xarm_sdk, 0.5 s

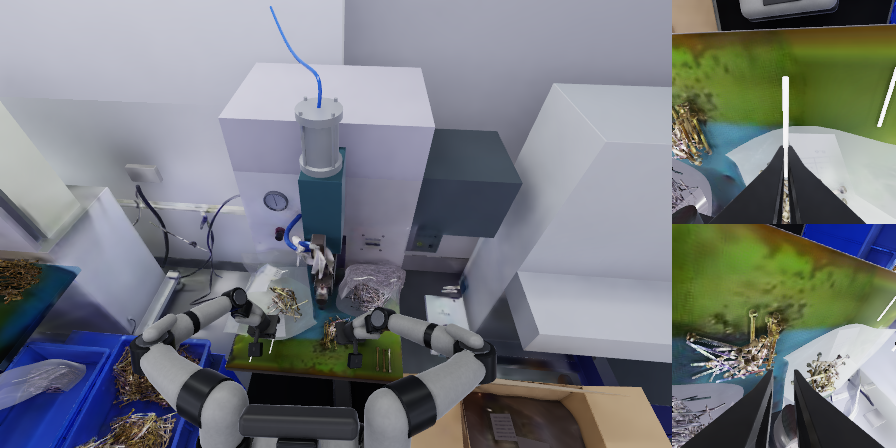R 371 -51 123, 16 45 -88, -24 88 41, 16. L 380 182 99, -2 -25 -97, 7 96 -25, 2. Camera -122 -59 1201, 69 2 -72, 3 -100 0
right.set_servo_cartesian([370.5, -51.3, 122.9, 155.1, 14.6, -171.6])
right.set_gripper_position(151)
left.set_servo_cartesian([380.4, 182.2, 99.3, -165.3, 0.2, 175.8])
left.set_gripper_position(21)

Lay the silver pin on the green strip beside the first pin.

right.set_servo_cartesian([397.3, -95.0, 118.3, 165.9, 14.6, -159.8])
right.set_gripper_position(155)
left.set_servo_cartesian([379.1, 239.7, 78.9, -178.7, -0.1, 176.9])
left.set_gripper_position(4)
